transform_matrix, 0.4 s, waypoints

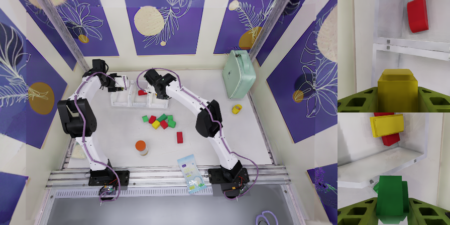R 454 10 147, 58 -9 -81, 79 -18 59, 23. L 515 279 139, 52 -33 -79, -84 -3 -54, 30. Camera -112 -8 853, 51 0 -86, -2 -100 -1
right matrix: 0.200 0.786 0.585 0.454 0.979 -0.181 -0.091 0.010 0.034 0.591 -0.806 0.147; gripper: 0.023
left matrix: -0.160 -0.840 0.518 0.515 -0.942 -0.026 -0.334 0.279 0.294 -0.542 -0.788 0.139; gripper: 0.030

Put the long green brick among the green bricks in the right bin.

right matrix: 0.226 0.699 0.678 0.465 0.962 -0.269 -0.043 0.046 0.152 0.662 -0.734 0.161; gripper: 0.013
left gripper: 0.019
